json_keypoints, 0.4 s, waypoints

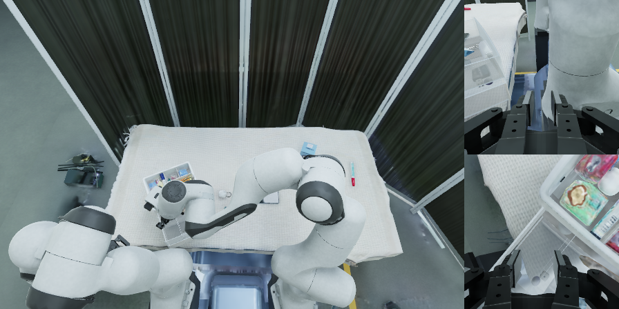R 222 263 223, 11 29 -95, 90 -43 -3, 34. L 77 380 189, -7 -89 -46, -100 8 0, 20. Camera -161 -24 1243, 56 3 -83, 3 -100 -2
{"right": {"points": [208.9, 228.8, 336.7, 197.9, 274.9, 223.3, 246.5, 251.5, 221.8]}, "left": {"points": [85.3, 486.5, 243.5, 57.1, 381.6, 188.6, 97.2, 378.6, 188.7]}}

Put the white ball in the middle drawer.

{"right": {"points": [196.5, 225.3, 319.3, 223.8, 283.3, 214.3, 252.4, 237.4, 210.4]}, "left": {"points": [85.2, 486.4, 243.4, 57.2, 381.5, 188.5, 97.2, 378.4, 188.6]}}
